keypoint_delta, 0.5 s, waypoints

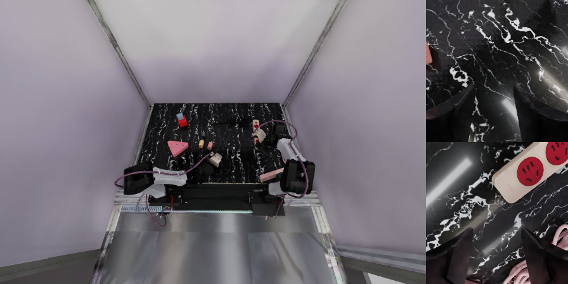R 326 886 464, -24 89 39, 62 -17 77, 61. L 16 867 352, 58 37 72, 77 2 -64, 49. Camera 964, -1 86 50, 100 2 0

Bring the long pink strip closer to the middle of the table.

R479467451575508376484542422 L498498500504498500495498505
